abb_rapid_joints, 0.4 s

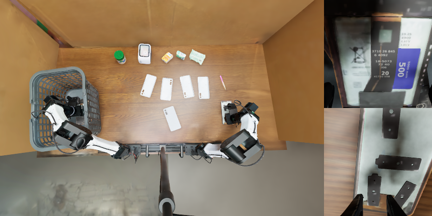R joints -45 101 58 -48 -2 -56, 210 -452 36, 2 0 -100, 18 -98 0, 24. L joints 53 122 94 -64 0 44, 247 563 62, -2 -2 -100, 10 -100 2, 95. Camera 141 1 1019, 15 0 -99, 0 -100 0
T_ROB_R: MoveAbsJ [-44.6,101.1,57.7,-48.0,-1.7,-55.8], vmax, fine, tool0;
T_ROB_R: g_MoveTo 23.7;
T_ROB_L: MoveAbsJ [52.8,122.3,94.2,-63.6,-0.1,44.5], vmax, fine, tool0;
T_ROB_L: g_MoveTo 94.9;

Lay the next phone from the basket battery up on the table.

T_ROB_R: g_MoveTo 23.8;
T_ROB_L: g_MoveTo 78.8;
